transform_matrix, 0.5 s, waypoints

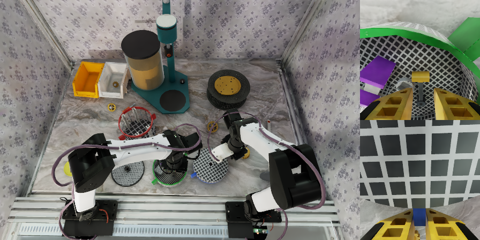R 227 -244 21, 1 0 -100, 86 50 1, 8. L 156 -12 26, -4 0 -100, -13 -99 0, 21. Camera -84 -49 877, 48 2 -88, 1 -100 -2
right matrix: -0.502 0.865 0.005 0.227 0.865 0.502 0.001 -0.244 -0.002 0.005 -1.000 0.021; gripper: 0.008
left matrix: 0.991 -0.129 -0.041 0.156 -0.129 -0.992 0.002 -0.012 -0.041 0.004 -0.999 0.026; gripper: 0.021

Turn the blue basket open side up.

right matrix: -0.485 0.870 -0.093 0.212 0.866 0.492 0.085 -0.229 0.120 -0.039 -0.992 0.073; gripper: 0.000
left matrix: 0.903 -0.405 0.143 0.121 -0.339 -0.877 -0.342 -0.033 0.263 0.260 -0.929 0.189; gripper: 0.027
